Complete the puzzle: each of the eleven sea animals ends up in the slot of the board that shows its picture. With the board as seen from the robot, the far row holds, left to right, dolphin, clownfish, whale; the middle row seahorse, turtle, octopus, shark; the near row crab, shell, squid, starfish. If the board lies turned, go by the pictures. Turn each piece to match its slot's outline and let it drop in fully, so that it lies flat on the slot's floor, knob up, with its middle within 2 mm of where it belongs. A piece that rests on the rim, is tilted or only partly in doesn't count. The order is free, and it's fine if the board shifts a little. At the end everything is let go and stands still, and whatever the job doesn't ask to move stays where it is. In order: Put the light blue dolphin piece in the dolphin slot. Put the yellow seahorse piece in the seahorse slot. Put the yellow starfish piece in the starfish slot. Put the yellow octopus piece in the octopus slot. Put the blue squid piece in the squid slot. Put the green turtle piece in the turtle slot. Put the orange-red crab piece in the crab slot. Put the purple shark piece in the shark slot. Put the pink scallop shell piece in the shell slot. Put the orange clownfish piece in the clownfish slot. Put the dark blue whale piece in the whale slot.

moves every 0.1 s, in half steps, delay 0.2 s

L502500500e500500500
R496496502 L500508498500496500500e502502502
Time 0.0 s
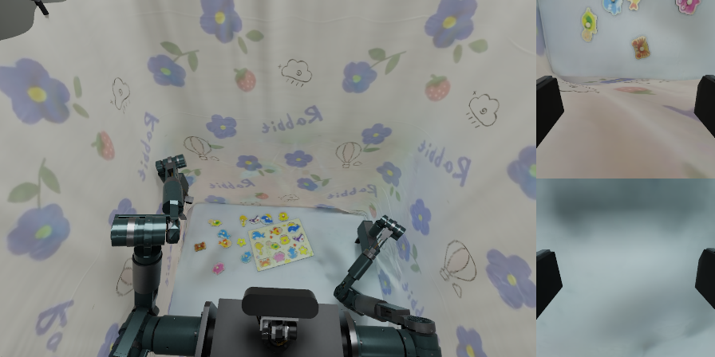C552 R613797367495600496495496400080e577772311 L412734387503600503499503400080e442632313

R496496502 L504510504500492498500e500504504
L510512508502488496500e500504506
L514516507502484494500e502504504
L517518511504480494500e502504506
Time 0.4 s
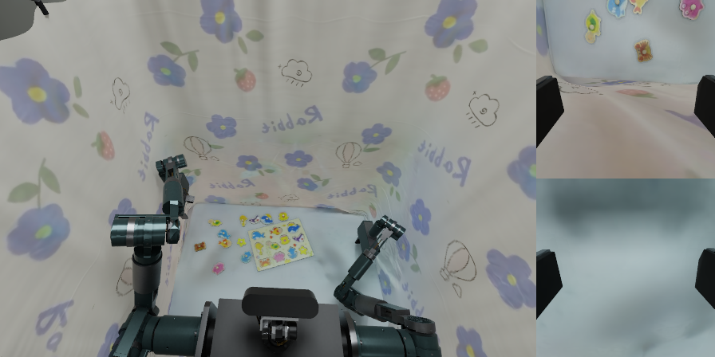C552 R613797367495600496495496400080e577772311 L413734389504600505503505400080e443632313

L521520515504478494500e502504506
L525520517504476492500e502506508
L527522519504472490500e502506508
L531524521503468488500e502508508
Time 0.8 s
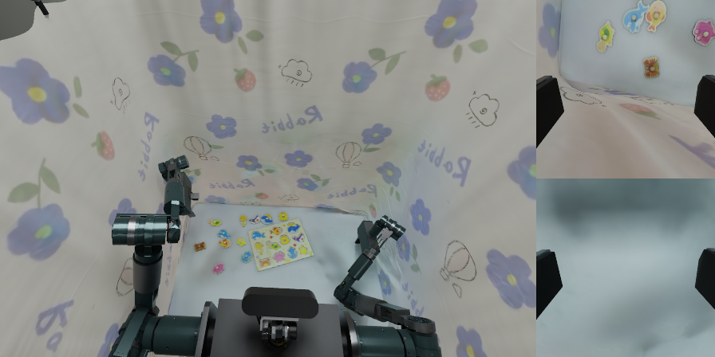C552 R613797367495600496495496400080e577772311 L418737393509599510518509402080e443633313

L533526525505464486500e504508510
L533524525505462484500e504508510
L535524526503460482500e502508510
L537526528501456480500e503510512
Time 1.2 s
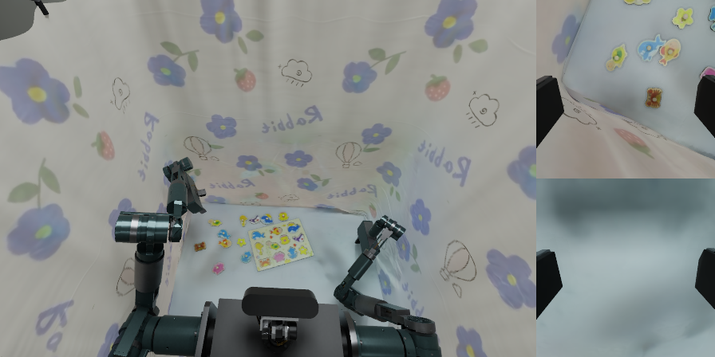C552 R613797367495600496495496400080e577772311 L426740400516597519544510411080e443634315

L539526528501454480500e504510510
L537526528501452478500e504508510
L535524528499450476500e504510510
L535526528499446474500e505510512
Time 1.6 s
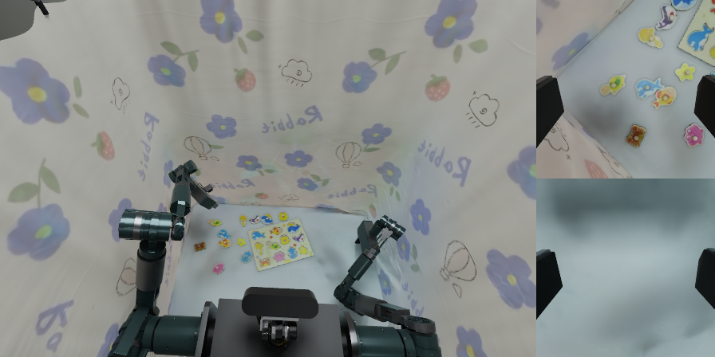C552 R613797367495600496495496400080e577772311 L437745408525592530576501435080e444636317

L533524529497444472500e504510510
L531524527495444470500e505510512
L527524527495444468500e505510512
L525524523495442468500e505510512
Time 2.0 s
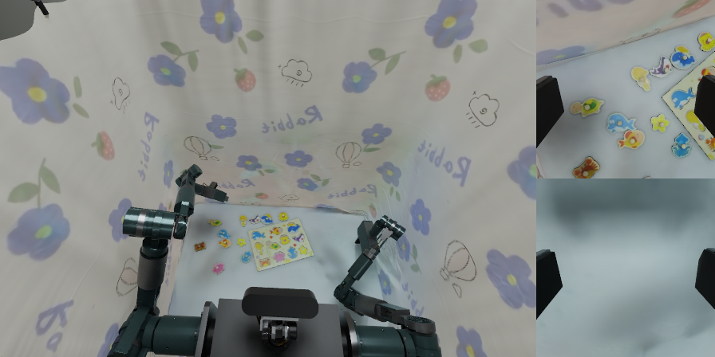C552 R613797367495600496495496400080e577772311 L444748415530587540593484467080e445637318

L521526523492438466500e504510510
L519528521490440464500e505512512
L513528519490440464500e505512512
L511528516490438462500e504512510
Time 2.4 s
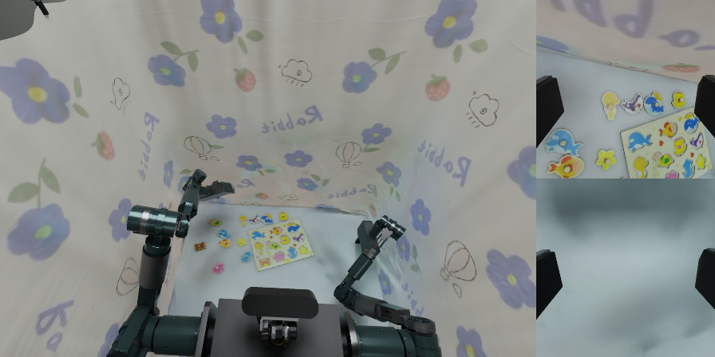C552 R613797367495600496495496400080e577772311 L450751422531580551590458511080e445639320

L507530514488436462500e504512510
L502530510488436462500e505512512
L500534506488436460500e505512512
L496536502488438460500e505514512
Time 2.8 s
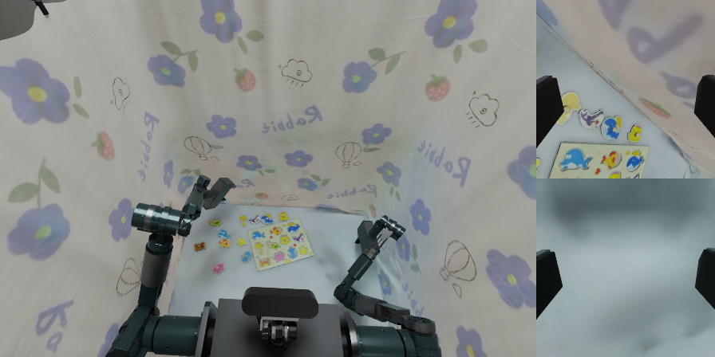C552 R613797367495600496495496400080e577772311 L453755426527575560557437552080e446642322

L492536498488438462500e505514512
L490538494486438463500e504512510
L488540491488438462500e505514512
L483542487488438462500e505514512
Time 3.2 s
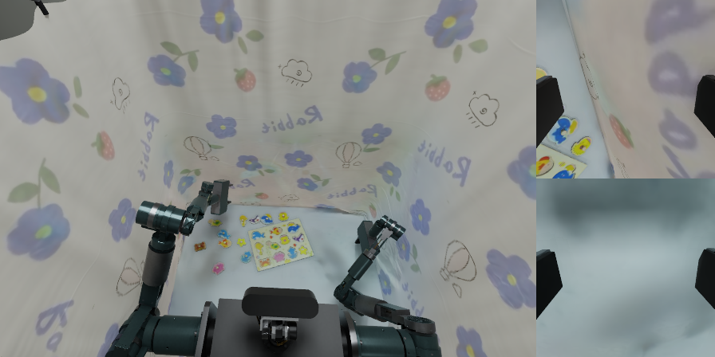C552 R613797367495600496495496400080e577772311 L452762428518573566497433574080e447644325

L483544481488440464500e504512510
L481544479488440466500e502512510
L481544473488440466500e502512510
L483544471491440468500e504512508
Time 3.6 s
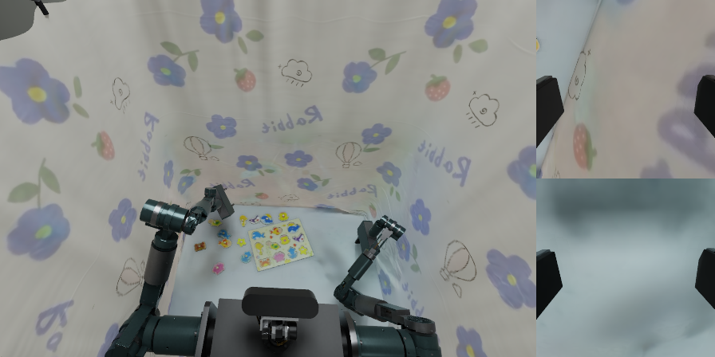C552 R613797367495600496495496400080e577772311 L449769426508574567445447565080e447646326

L483542469493444472500e504512508
L482542465491448474500e502510508
L480540463491448474500e502510508
L482540461493448476500e508512506
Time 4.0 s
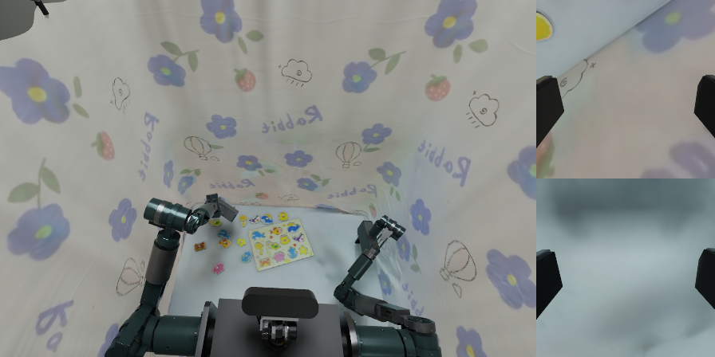C552 R613797367495600496495496400080e577772311 L446776421498577564415465539080e448648328

L482538461493452478500e508512506
L486536459493456480500e502510508
L486534459495458484500e502510506
L488532460495460486500e502510506
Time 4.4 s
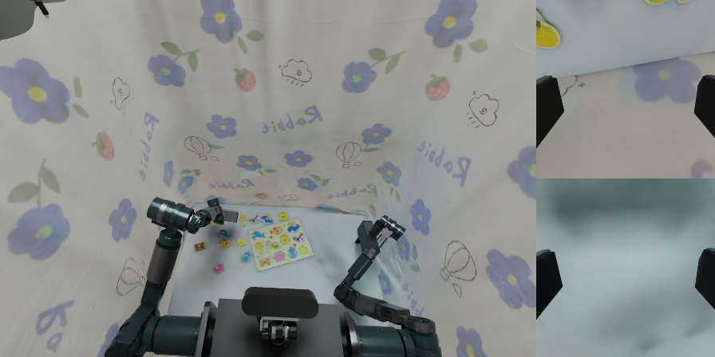C552 R613797367495600496495496400080e577772311 L443783413489581558401484504080e449650329

L490530462493464486500e502510506
L488526466495468488500e502508506
L489524468496470492500e502508506
L491520470496474494500e502506504
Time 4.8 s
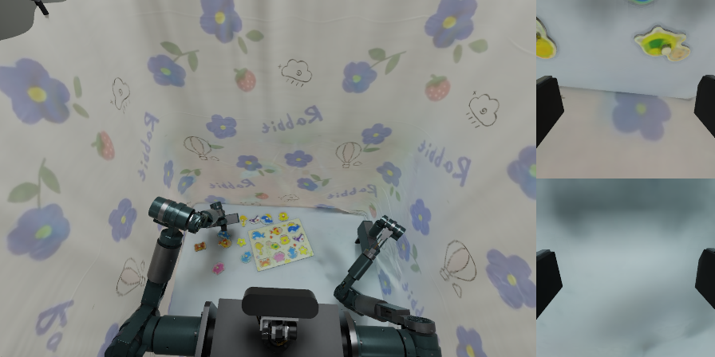C552 R613797367495600496495496400080e577772311 L441789406483585551403496474080e449651330

L493518474498480494500e502506504
L493516478498484496500e502504504
L493512484498490498500e500504502
L496508490e500502502
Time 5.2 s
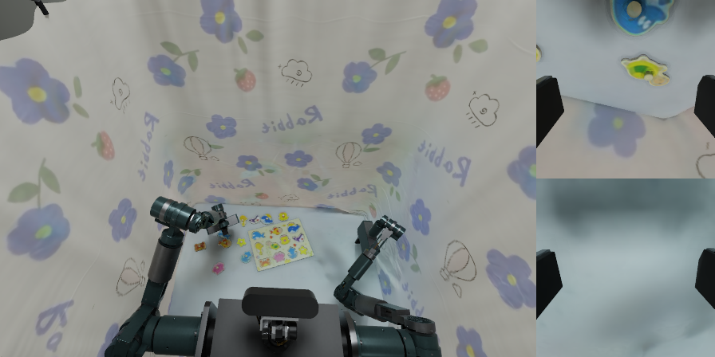C552 R613797367495600496495496400080e577772311 L440792401479586546410501457080e449652330

L496506492e502502502
L496506494
L496504496
L496504496
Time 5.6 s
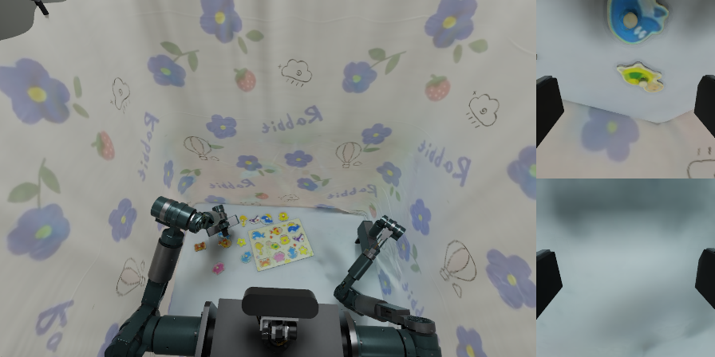C552 R613797367495600496495496400080e577772311 L440793399479587545411501454080e449652331

L496506494
L496504498
hold
hold
hold
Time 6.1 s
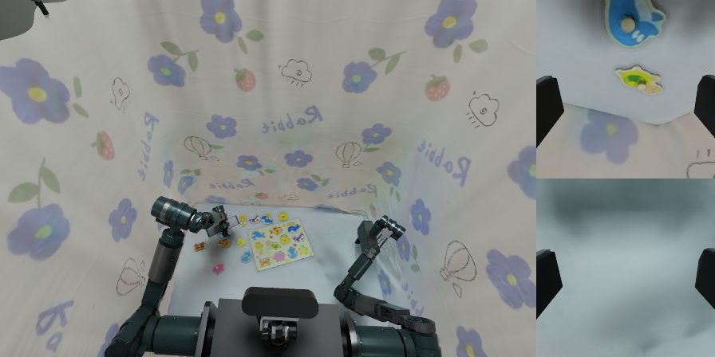C552 R613797367495600496495496400080e577772311 L440794399478587544411501455080e449652331

hold
L500506500500498500460
L500514500500498500460
L500512500498500500475e491508512
L498510500498500500489e485504513
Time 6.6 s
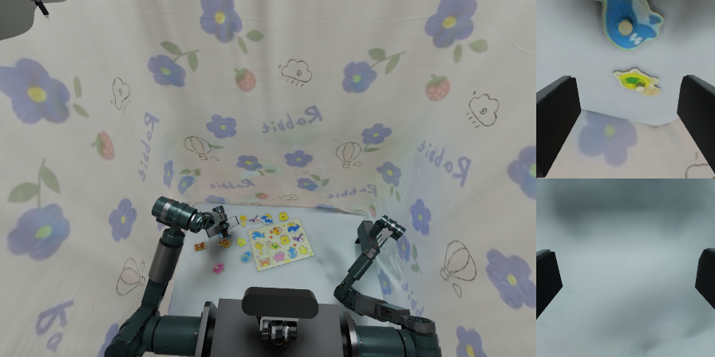C552 R613797367495600496495496400080e577772311 L439795398478587544411500454052e449653331

L502530500500500498496
L500548500
L498552498
L498550498
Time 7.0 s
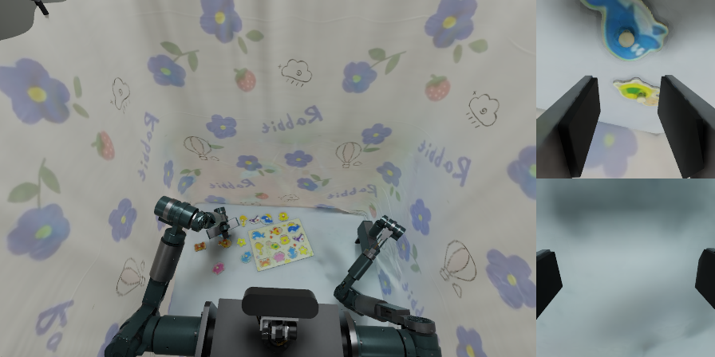C552 R613797367495600496495496400080e577772311 L440800398479588543411501454035e450657334

L500538498
L500528500e501524514
L500518500e493514512
L502512498
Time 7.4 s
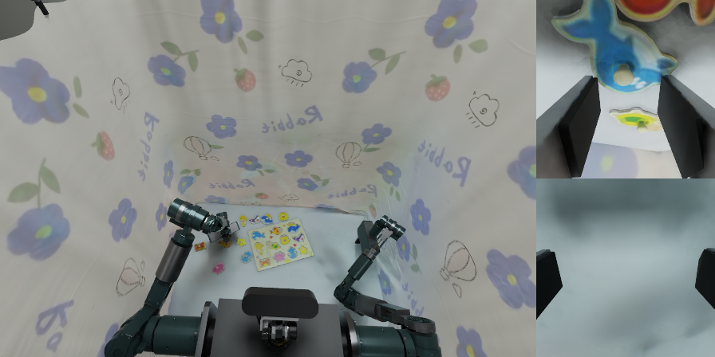C552 R613797367495600496495496400080e577772311 L439809399478587543411500454035e454665336

L500506500500500500465
L498502500500500500465
L500500500500500500487
L500500500500500500490
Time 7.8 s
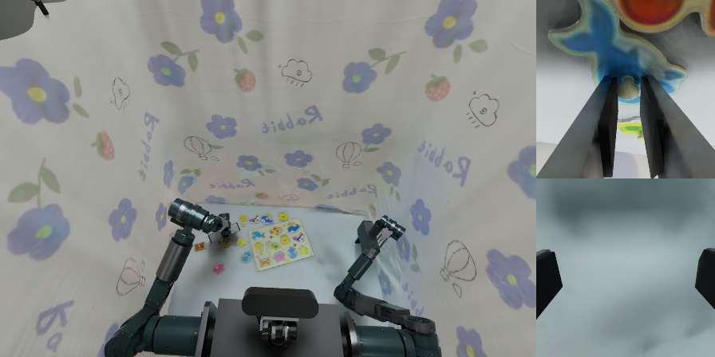C552 R613797367495600496495496400080e577772311 L439811399478588543411501454012e454666337

L500500500500500500490
L500500500500500500490
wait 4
L500484500
L500468500
L510458500500496500490
L518454499500494500490
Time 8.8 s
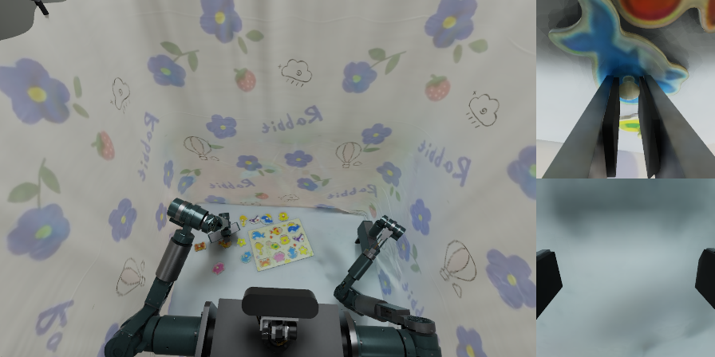C552 R613797367495600496495496400080e577772311 L439809399478587543411501454011e453665337

L552468496498486498490e456482512
L582484490494476498490e463506522
L603498485492470496490
L612500487494468496490
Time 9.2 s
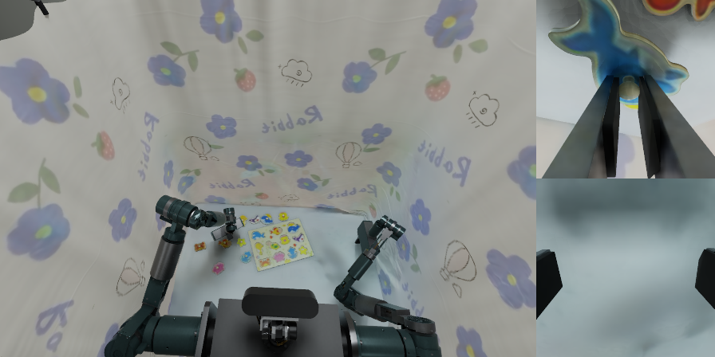C552 R613797367495600496495496400080e577772311 L448800397473588538418499443011e448661337

L618504489494468494490
L618510487494468496490e521572521
L603520485494472496490e517582523
L599528482492472494490
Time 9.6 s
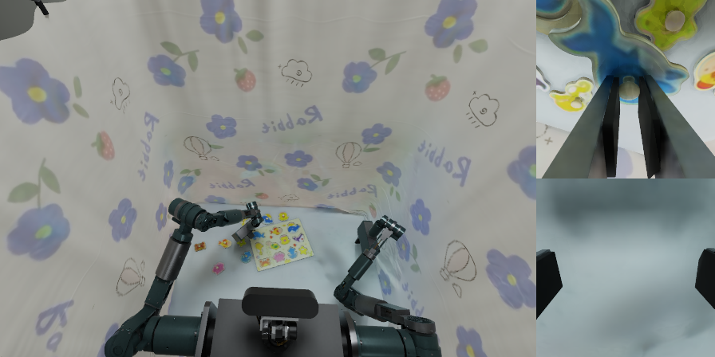C552 R613797367495600496495496400080e577772311 L469801395467590527432498427011e451669340

L564520491496482496490
L532512499500492498490
L510510500e485528515
L500508504
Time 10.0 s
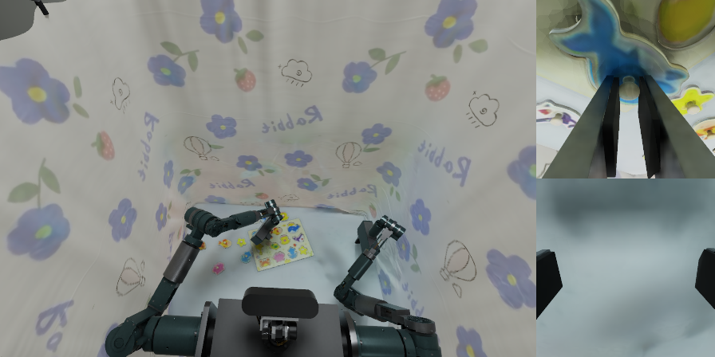C552 R613797367495600496495496400080e577772311 L486805392466592518445496417011e455684343

L496508504
L496506506
L494508506e477520517
L494508506e471522519
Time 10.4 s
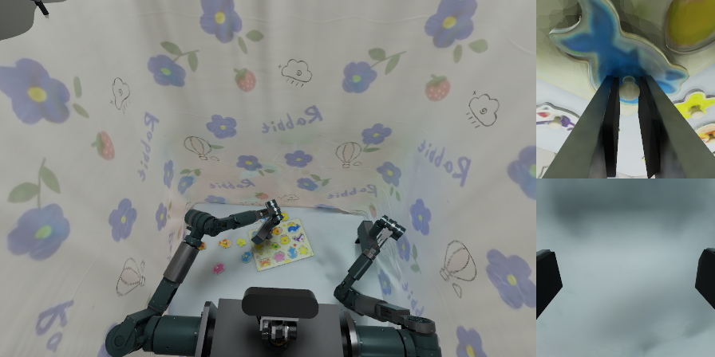C552 R613797367495600496495496400080e577772311 L486806393466592518446496416011e453688345

L500506500
hold
hold
hold
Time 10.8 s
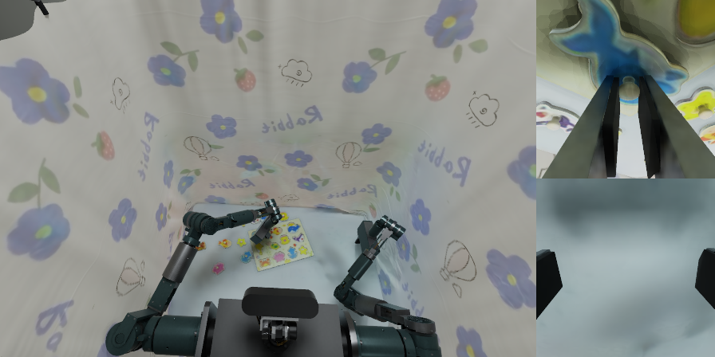C552 R613797367495600496495496400080e577772311 L485807394466592518446496416011e450691347

L500504504500502498490
L500510508500504498490
L498508506
L496506504e480518511
L494506506e479520513
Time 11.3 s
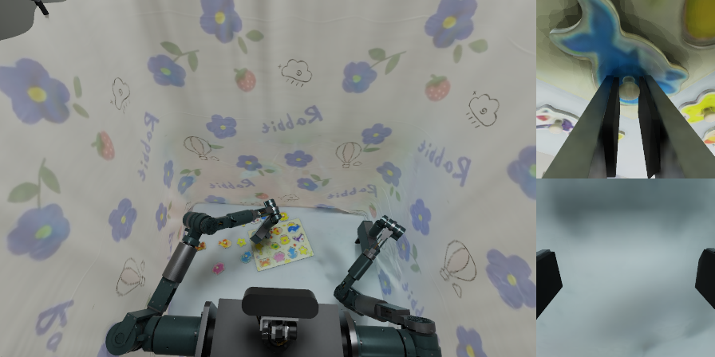C552 R613797367495600496495496400080e577772311 L486808395467593518445497417011e449691348

L496508502
L498504502
L498500504
L496500504e484512509
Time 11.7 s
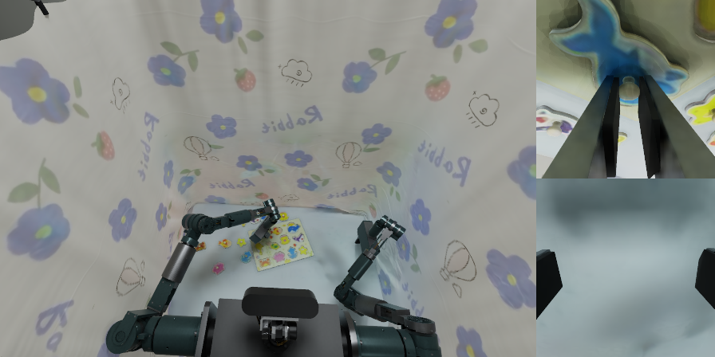C552 R613797367495600496495496400080e577772311 L484809396467592519444497417011e446694349

L496500504e480514509
hold
hold
L500500498500500500524
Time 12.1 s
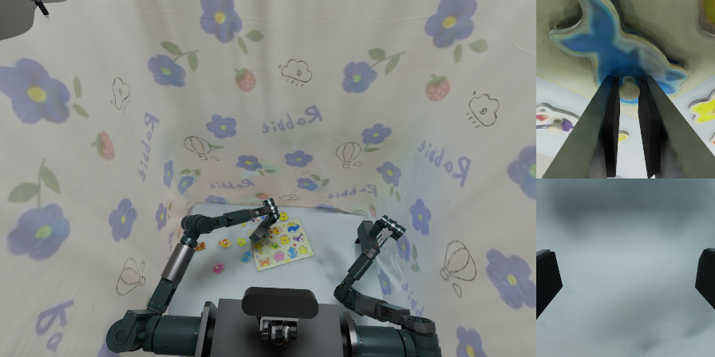C552 R613797367495600496495496400080e577772311 L484809397467592519444497417011e444696350

L500500500500500500524
L500500500500500500511
hold
hold
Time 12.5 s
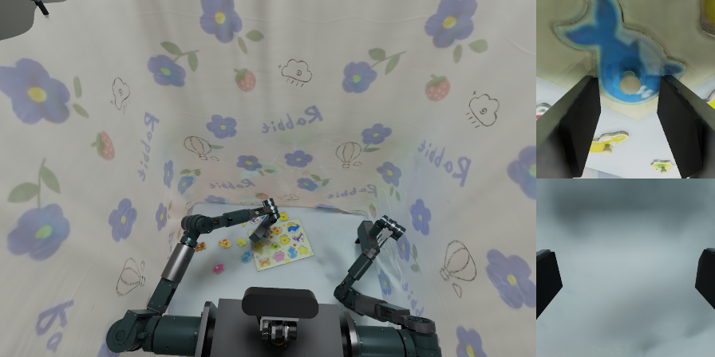C552 R613797367495600496495496400080e577772311 L484809397467592519444497417034e444696350

hold
L500488500
L500476500
L504458494
L507444488
L515450475e486470501
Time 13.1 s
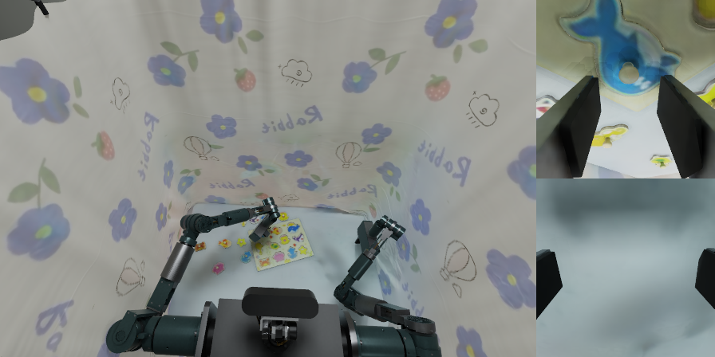C552 R613797367495600496495496400080e577772311 L484806397467592519444497417034e444694350

L520458463e490476498
L520474465
L515486473
L507494488
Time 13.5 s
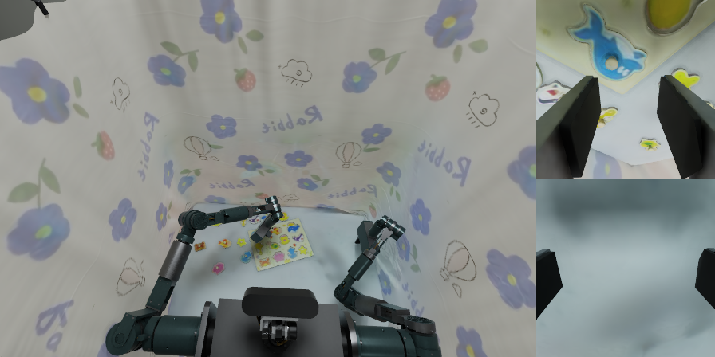C552 R613797367495600496495496400080e577772311 L487797391467593518445497417034e442688350

hold
hold
hold
L498502498e500496500
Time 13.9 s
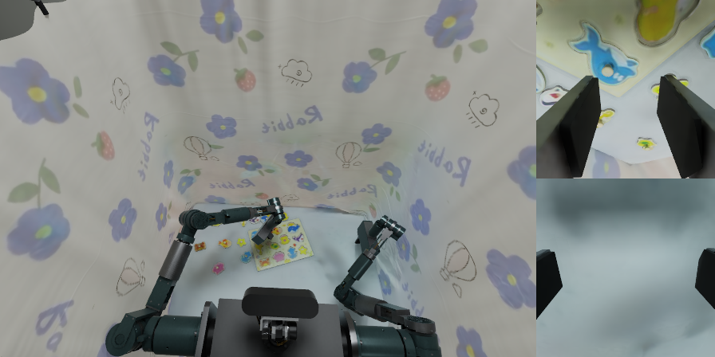C552 R613797367495600496495496400080e577772311 L488795388467593518444497417034e443686349

L494510498496506500500e504492498
L488520499492510500500e508488496
L480526503490512500500e512484491
L474530509488514501500e516480489
L467528519490514500500e516480489
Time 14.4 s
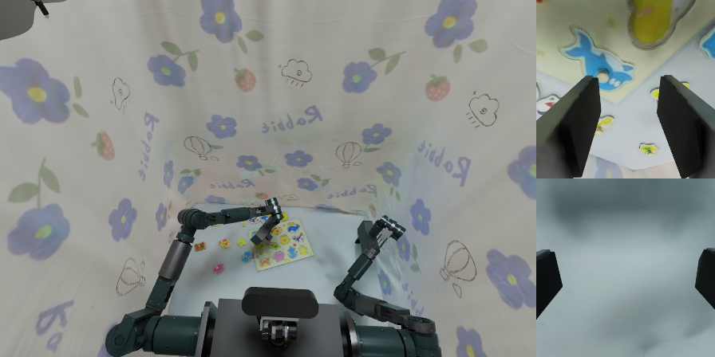C552 R613797367495600496495496400080e577772311 L487799388469594515439493421034e444684348

L461524532494514496500e515476487
L454518544498512496500e515474487
L449508558502508496500e517478487
L447498570506508496500e515480487
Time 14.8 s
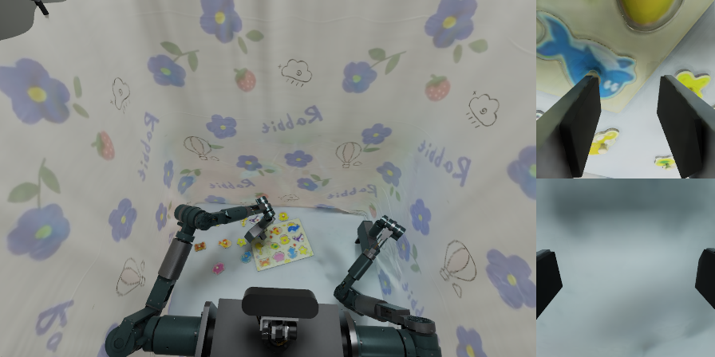C552 R613797367495600496495496400080e577772311 L481805392472595513431490428034e447680346

L443488579510506498500e514482489
L447482576512504497500e512484489
L451478570512504499500e510486492
L462478554510502500500e506490494
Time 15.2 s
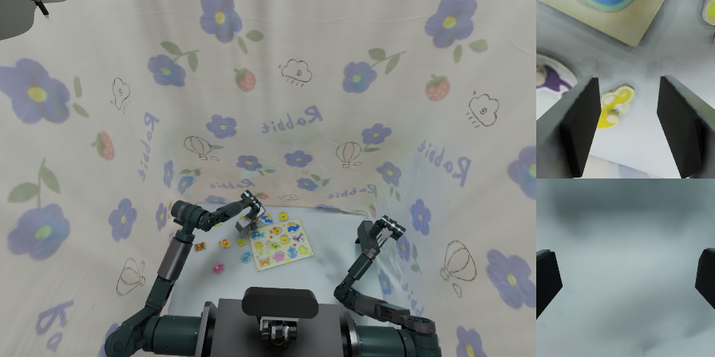C552 R613797367495600496495496400080e577772311 L470804407477595519427496432034e450676344

L475486533508500500500e504492496
L489494513e502498498
hold
hold
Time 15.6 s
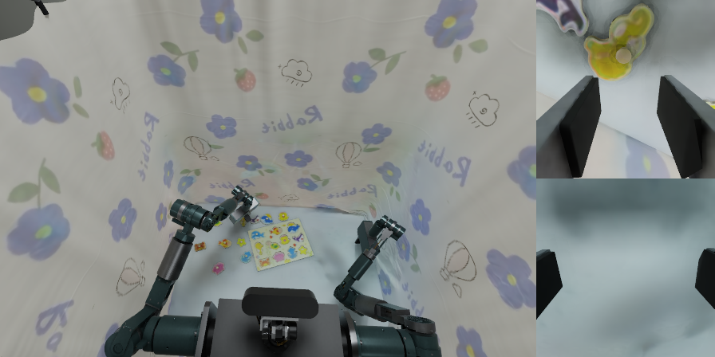C552 R613797367495600496495496400080e577772311 L463801417478594526426501432034e451674342

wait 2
L502512502
L502524502
L500536502
L502540504e479534523
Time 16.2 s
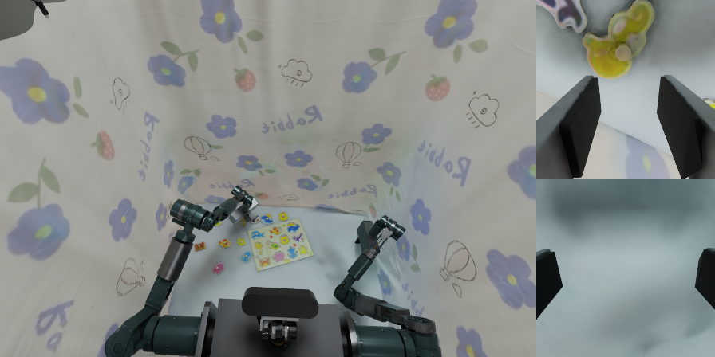C552 R613797367495600496495496400080e577772311 L463802418478594526426501432034e451675343

L500534502e473528523
L502526498
L500516498
L500508500
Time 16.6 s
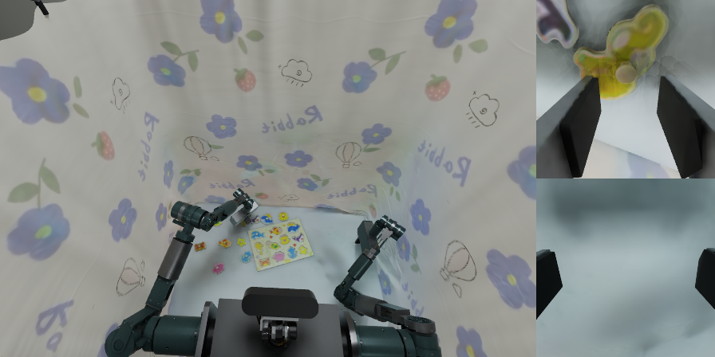C552 R613797367495600496495496400080e577772311 L463809418477594526426501432034e449681346

L500504500500500500466e482506509
L500502500500500500466e482504509
L502502498500500498488
L500500498500500500490
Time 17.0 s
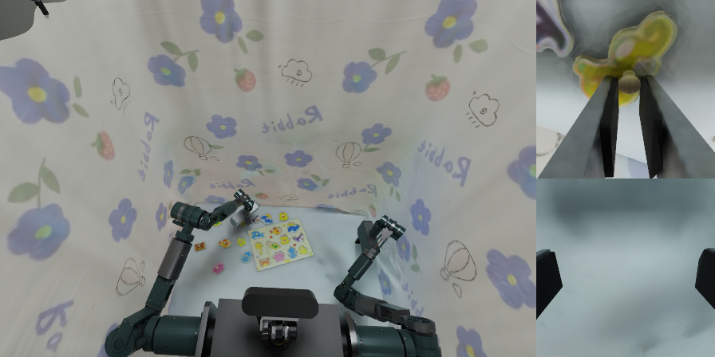C552 R613797367495600496495496400080e577772311 L463810419477594526426501433011e448682347

L500500500500500500490
L500500502500500500490
hold
hold
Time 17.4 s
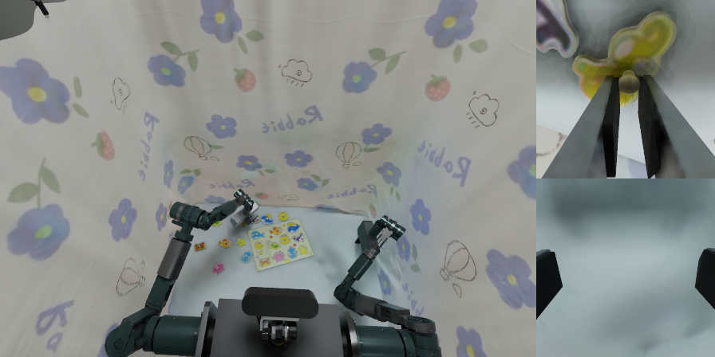C552 R613797367495600496495496400080e577772311 L463810418478594526426501432011e447682347

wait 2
L500484500
L500468500
L506458492
L511454485502498500490e486462493
L532466451506492502490e509458480
L552484420508488500490
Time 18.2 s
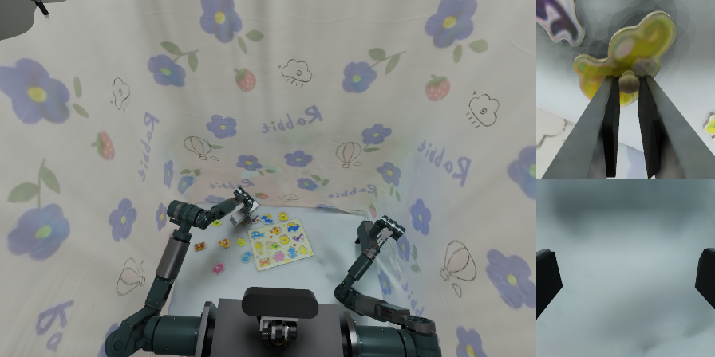C552 R613797367495600496495496400080e577772311 L464804417477594526426501432011e447677345

L566496399508488502490
L563502393510488504490
L563510397510488504490
L560516407508490502490
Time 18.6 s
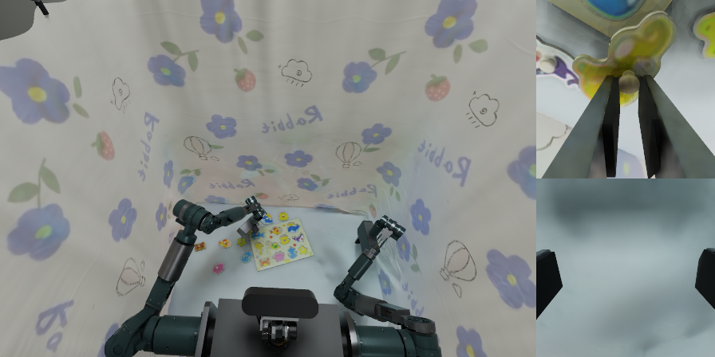C552 R613797367495600496495496400080e577772311 L474801400474592530434505425011e454670339

L543516436504494500490
L521510469e491520514
L507506486
L504508490
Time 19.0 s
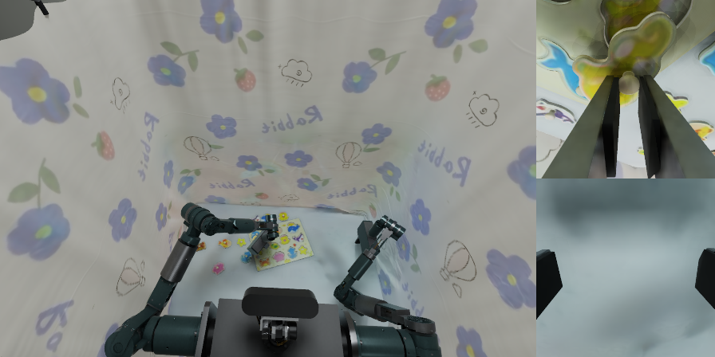C552 R613797367495600496495496400080e577772311 L484804383470590533438508422011e454674339

L502508492e483518517
L502506492e475524523
L507508488
L504508492
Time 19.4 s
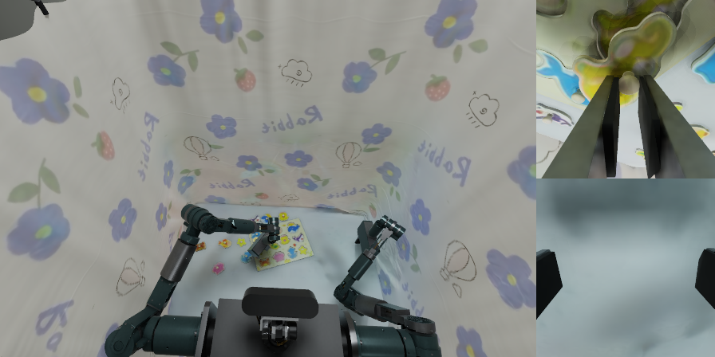C552 R613797367495600496495496400080e577772311 L485805381470590533438508422011e452676342

L500504496e488514511
Le486512511
hold
hold
